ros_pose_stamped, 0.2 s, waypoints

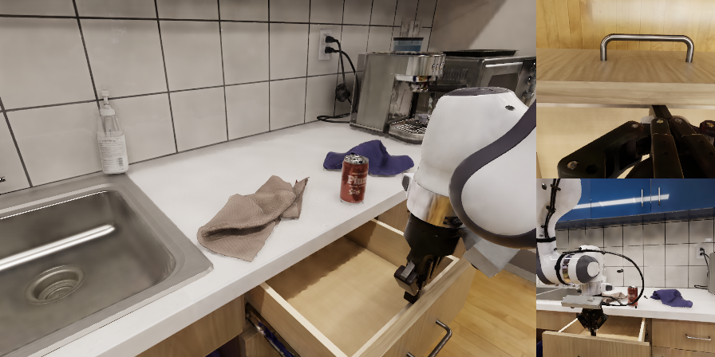R 435 -28 139, 4 0 -100, 1 100 0, 0. Camera 282 413 542, 71 -58 -41, -64 -77 -1
pose: {position: {x: 0.4353, y: -0.0281, z: 0.1387}, orientation: {x: 0.005, y: 1.000, z: 0.000, w: 0.020}}
gripper: {position: 0.0000}

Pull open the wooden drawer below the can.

pose: {position: {x: 0.4107, y: -0.0281, z: 0.1427}, orientation: {x: 0.009, y: 1.000, z: 0.001, w: 0.003}}
